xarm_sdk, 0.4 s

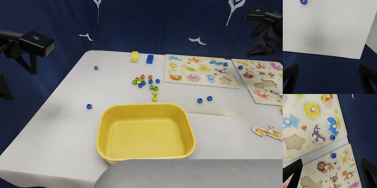R 539 -333 153, 53 17 -83, 80 -42 43, 89. L 304 341 179, -4 0 -100, -100 -1 4, 90. Base. Camera 61 61 390, 70 0 -72, 0 -100 0
right.set_servo_cartesian([538.9, -333.1, 152.8, 152.8, -21.0, 73.1])
right.set_gripper_position(840)
left.set_servo_cartesian([304.3, 340.8, 179.4, 178.0, -0.2, -89.7])
left.set_gripper_position(846)
base.move(0.0, 0.0, 0.0)

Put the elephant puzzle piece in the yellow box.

right.set_servo_cartesian([490.6, -430.1, 99.7, 163.4, -6.6, 76.3])
left.set_servo_cartesian([304.4, 340.9, 179.6, 178.0, -0.1, -89.6])
base.move(-0.1, -0.1, 0.0)
